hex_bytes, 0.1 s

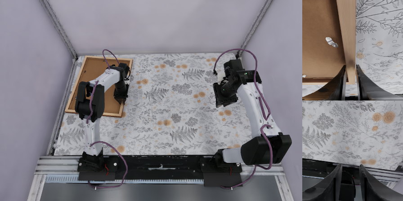R 313 755 400, -5 97 25, 98 0 18, 30. L -188 931 514, -1 100 1, 99 1 -12, 15. Camera 959, -2 87 49, 100 2 0

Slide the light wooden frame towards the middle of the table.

800800800800800800A817C186E7D6800800800FFF
